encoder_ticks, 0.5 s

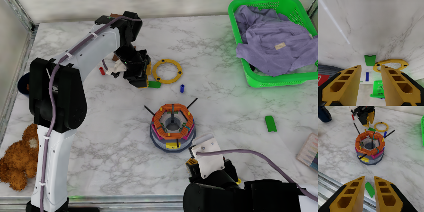R joints 86 66 41 -36 40 48, 134 -61 128, 68 30 -67, 42 -91 1, 16. L joints -20 139 120 -65 19 -103, 440 77 32, -4 -35 -94, 99 -15 1, 38. Camera -4 8 696, 45 4 -89, -1 -100 -5
3022,2794,2512,1637,2502,2592,16,1820,3627,3414,1303,2267,876,38

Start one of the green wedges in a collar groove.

3022,2794,2512,1637,2502,2592,16,1817,3626,3417,1295,2263,876,37
